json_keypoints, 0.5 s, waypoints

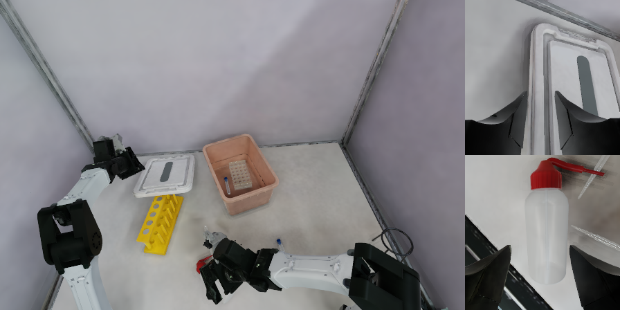R 149 36 47, 21 59 -78, 63 -69 -35, 78. L 583 346 108, 76 -9 -64, 18 -92 34, 35. Camera -76 -19 853, 68 -2 -73, -6 -100 -3
{"right": {"points": [123.9, -34.6, 140.5, 118.8, 70.2, 64.5, 180.2, 2.4, 29.8]}, "left": {"points": [491.0, 357.6, 184.3, 587.4, 320.8, 117.1, 577.7, 371.7, 98.0]}}

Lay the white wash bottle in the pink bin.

{"right": {"points": [126.0, -35.0, 128.0, 120.5, 69.0, 51.0, 182.4, 1.5, 17.2]}, "left": {"points": [491.0, 357.9, 184.5, 587.2, 321.1, 117.2, 577.8, 371.5, 98.3]}}
